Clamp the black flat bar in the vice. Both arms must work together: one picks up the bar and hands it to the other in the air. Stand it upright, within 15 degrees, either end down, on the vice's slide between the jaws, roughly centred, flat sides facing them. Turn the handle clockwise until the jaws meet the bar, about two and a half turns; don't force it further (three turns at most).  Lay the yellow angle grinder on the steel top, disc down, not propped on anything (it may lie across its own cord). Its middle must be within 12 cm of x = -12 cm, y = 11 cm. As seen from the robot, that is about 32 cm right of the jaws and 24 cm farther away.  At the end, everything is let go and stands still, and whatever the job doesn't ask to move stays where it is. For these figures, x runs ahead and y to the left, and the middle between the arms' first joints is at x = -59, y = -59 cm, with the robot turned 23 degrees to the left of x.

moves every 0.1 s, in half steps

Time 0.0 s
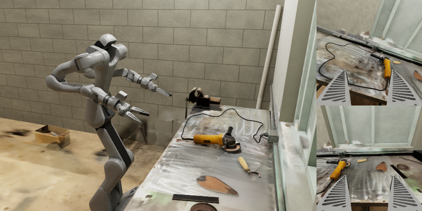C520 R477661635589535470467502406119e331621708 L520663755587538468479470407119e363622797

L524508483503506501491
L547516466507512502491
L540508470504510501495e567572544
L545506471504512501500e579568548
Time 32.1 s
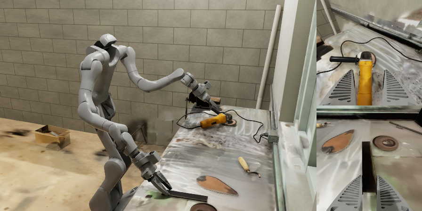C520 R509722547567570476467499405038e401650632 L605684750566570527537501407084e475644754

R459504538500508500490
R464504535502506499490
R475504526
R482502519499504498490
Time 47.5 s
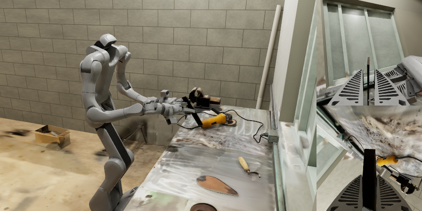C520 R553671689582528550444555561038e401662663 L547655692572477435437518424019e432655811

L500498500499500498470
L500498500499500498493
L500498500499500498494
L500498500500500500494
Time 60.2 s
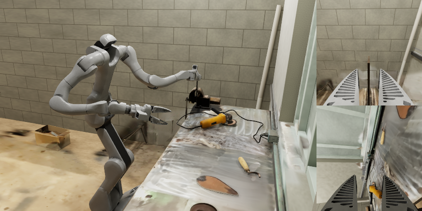C520 R513664650595526516476597490073e349647654 L588657875529528592595501470058e483643770

hold
hold
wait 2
L490500472500500500540
L481500443500500500540
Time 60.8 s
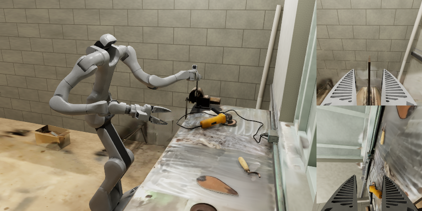C520 R513664650595526516476597490073e349647654 L587657872528527592596500470085e482644768

L487502454500502500540
L480512456499504503525
L468514446499508503514
L467520438499510504500
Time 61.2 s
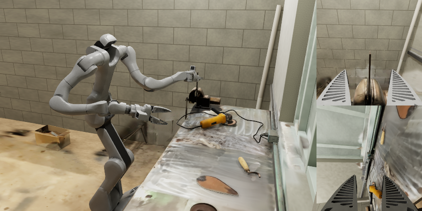C520 R513664650595526516476597490073e349647654 L582657862532528591595499467118e474648762

L456540467498516505500
L450554493496524506500e401556521
L449554506496522506500e407554542
L445556518497522510500
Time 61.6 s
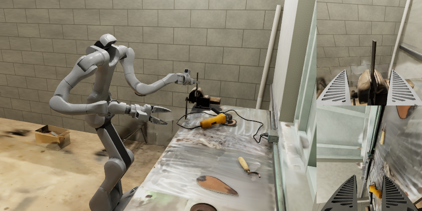C520 R513664650595526516476597490073e349647654 L575665859544531584589500454118e458656764

L445556518496526508500
L452550513496522506500e407532560
L451556518496522508500e401526574
L451558524499526509500
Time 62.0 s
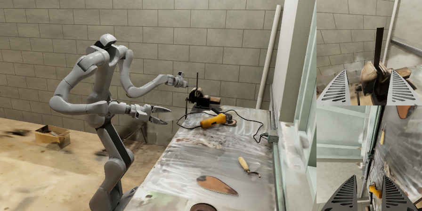C520 R513664650595526516476597490073e349647654 L567675862557536574579499439118e440662774

L454552521501522508500
L464556517501524508500e412500568
L469564520501528508500e407492583
L467550527503522508500
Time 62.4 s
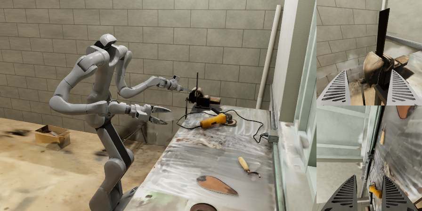C520 R513664650595526516476597490073e349647654 L561686865568539563567502426118e423662787

L475556524503522508500
L484566521503526508500
L484562521505522507500e448476568
L491562522506522506500e461474568
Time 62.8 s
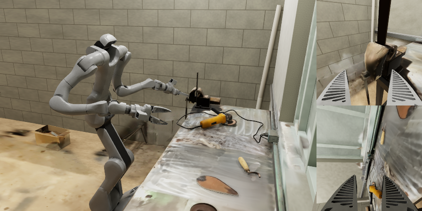C520 R513664650595526516476597490073e349647654 L559697869576540552554505416118e414658799

L496568525507526508500
L496564525507522508500
L498562524506522506500
L503566525506524506500
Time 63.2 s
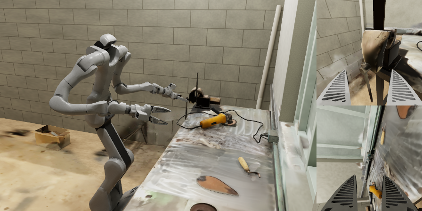C520 R513664650595526516476597490073e349647654 L559710873582541540539510409118e412654809

L501562527509522507500
L504562528508520505500
L505566530506518504500
L504552524504514505500
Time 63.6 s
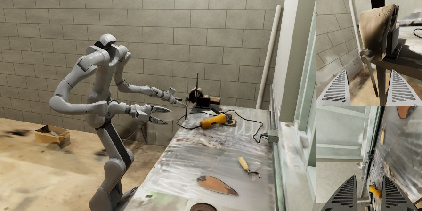C520 R513664650595526516476597490073e349647654 L560723878585543530527515405118e417651817

L505538526499502503500
L507536530494492500500
L507536530491486499500
L508532527489484498500
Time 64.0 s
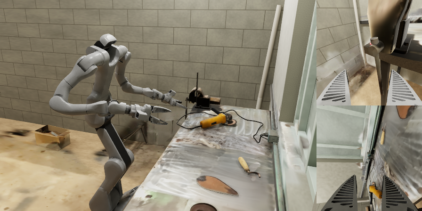C520 R513664650595526516476597490073e349647654 L560731885583545534532511406118e424651819

L507524525490486497500
L509516524493488498500
L510514533493486498500
L510514539493484498500
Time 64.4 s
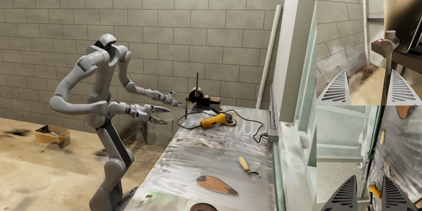C520 R513664650595526516476597490073e349647654 L561735891580546539542505409119e430651818

L513506546495484498500
L514498557495484498500
L518478562503486497500
L520462565511488496500
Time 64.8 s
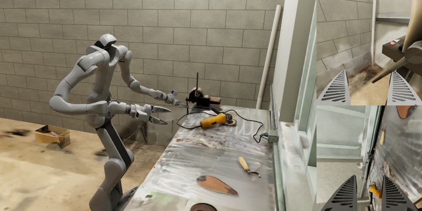C520 R513664650595526516476597490073e349647654 L564734902576545547551504414120e438650820

L516468545511494496500
L517452541522500496500
L518434544533504498500
L520424542538506499500
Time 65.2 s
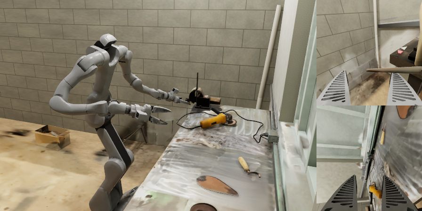C520 R513664650595526516476597490073e349647654 L566725910577536554551518416120e443647823

L519422534540508500500
L518422521539514503500
L519420517537516503500
L519418510536520506500
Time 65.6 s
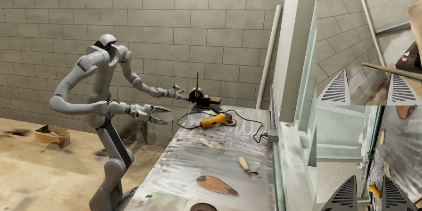C520 R513664650595526516476597490073e349647654 L569712914581524554542541419120e443643827

L518418504534524507500
L519416493531528508500
L519416487526530508500
L516420475519534510500
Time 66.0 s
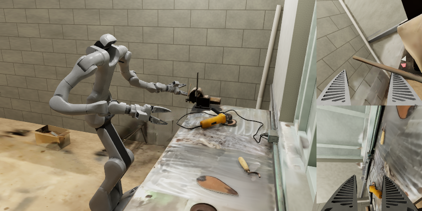C520 R513664650595526516476597490073e349647654 L572698912589521542523557421120e437638833

L513420465515536512500
L506428453509536512500
L500440442504534511500
L497466450501522508500
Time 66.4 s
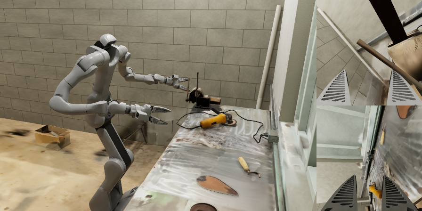C520 R513664650595526516476597490073e349647654 L574685903594525521501562421120e429632840

L493488464498512507500
L492498473498506505500e477488508
L492500477497504503500
L493504481498504505500
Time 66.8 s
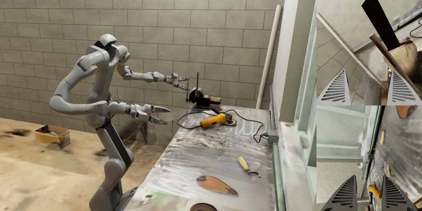C520 R513664650595526516476597490073e349647654 L573682899595528517496561421120e425630841

L494504483
L495504485499504503500
L495504487
L495502487499504503500
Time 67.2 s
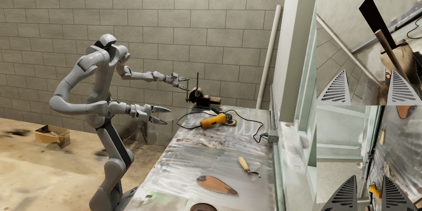C520 R513664650595526516476597490073e349647654 L572682896595529515494560420120e423629841

L495502485
L497504491
L498506494
L497506497
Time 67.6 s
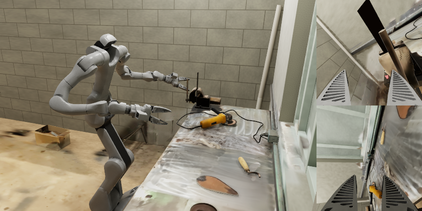C520 R513664650595526516476597490073e349647654 L572682895595529514493560420120e422629841

L497506499
L497506499
L499504498
L497504499
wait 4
L495504487496500501500
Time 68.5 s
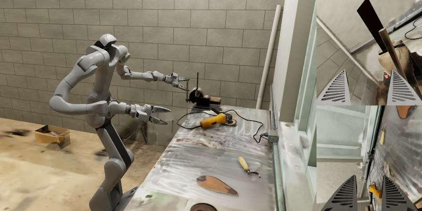C520 R513664650595526516476597490073e349647654 L572682894594530514493559420120e421629841

L492506473492502503500
L487510458489502504500
L483514453489500504500
L479528448486496503500
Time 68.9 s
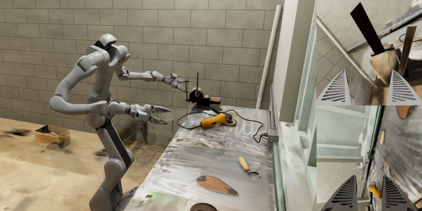C520 R513664650595526516476597490073e349647654 L569685886594533511491553416120e416631839

L476538447484492504500
L484530461489494504500
L485538471488494502500
L485552471484490502500
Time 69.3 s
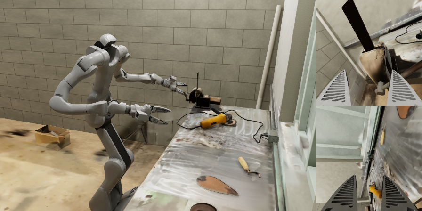C520 R513664650595526516476597490073e349647654 L565692878592536512494544411120e412634836

L484562468482488502500
L488562479484486502500
L489566487484484502500
L490570491481482501500
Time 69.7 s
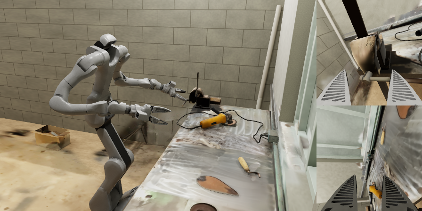C520 R513664650595526516476597490073e349647654 L562706874590540516502533406120e411640830

L494548496485488501500
L498548505487486500500
L497560516485480499500
L497568514483478500500
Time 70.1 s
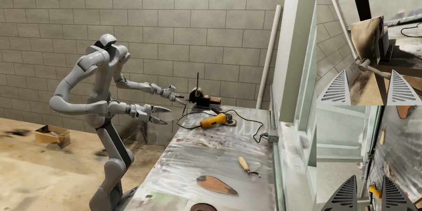C520 R513664650595526516476597490073e349647654 L561717875588543522513524404120e414645826

L502562523482478498500
L505562532482476498500
L506550534487478498500
L511538543488476496500
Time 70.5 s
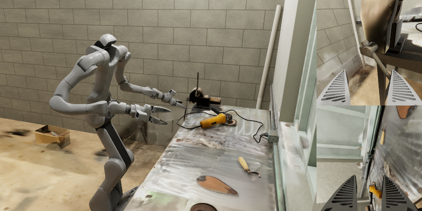C520 R513664650595526516476597490073e349647654 L560730881584546531528513405120e422649822

L512536555485472495500
L511528549488478496500
L516512556490478495500
L519504570492476495500
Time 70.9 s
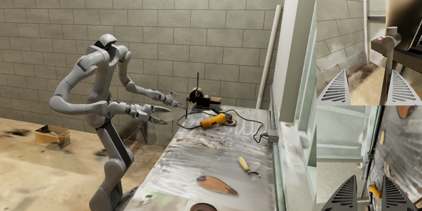C520 R513664650595526516476597490073e349647654 L562737892579547540543504410120e431650820

L518496555496482495500
L520478554503488497500
L521464565509488495500
L517466553509490495500
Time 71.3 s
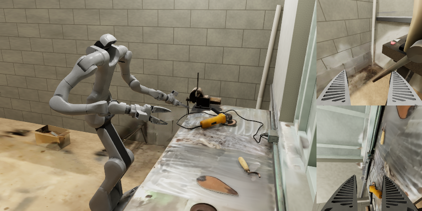C520 R513664650595526516476597490073e349647654 L564735902576546547551504414120e440648822

L520448548519496495500
L522430556533500497500
L524416555539504496500
L524414542539506496500
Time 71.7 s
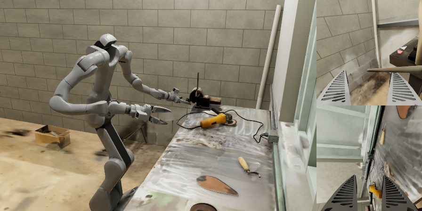C520 R513664650595526516476597490073e349647654 L567725910577535554549521416120e444645825

L522414530540510498500
L522414524539514501500
L523410515537518503500
L521410511536520504500
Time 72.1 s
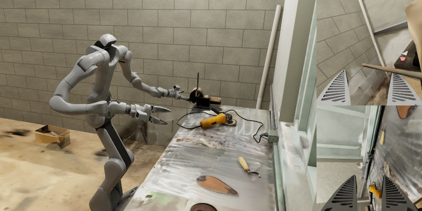C520 R513664650595526516476597490073e349647654 L570712913581525553539543419120e443642829

L522406503534526505500
L521404494530530506500
L521406482524534506500
L520408474518536508500
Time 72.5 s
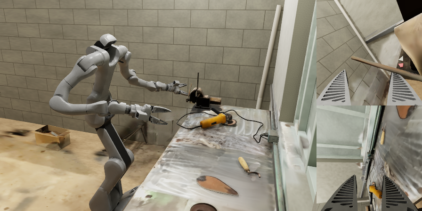C520 R513664650595526516476597490073e349647654 L573698911589523538519558421120e436636835

L513414459512536509500
L509422450505534509500
L499444439501528508500
L494458432496522508500
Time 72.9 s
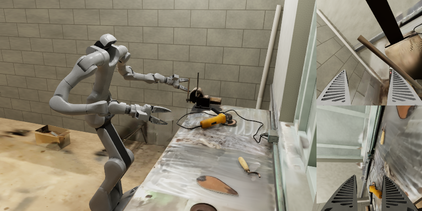C520 R513664650595526516476597490073e349647654 L574685900594529519498560420120e428629841

L493476451498514505500
L487494454493506505500e464488507
L481504441489504504500
L482508445491504503500
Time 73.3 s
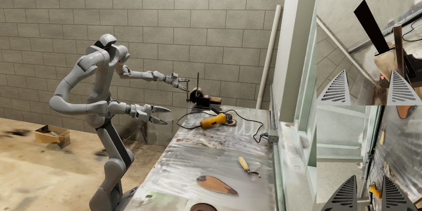C520 R513664650595526516476597490073e349647654 L572683889594532512492556417120e420628842

L482522451489498504500
L479536448484494504500
L478540446484494504500
L487524471490496502500
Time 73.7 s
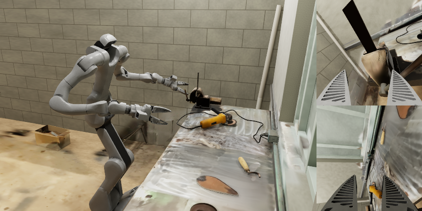C520 R513664650595526516476597490073e349647654 L568689880593535511493547412120e414630839

L490524484492496501500
L491528486492494501500
L493530486492494501500
L496524489494494500500
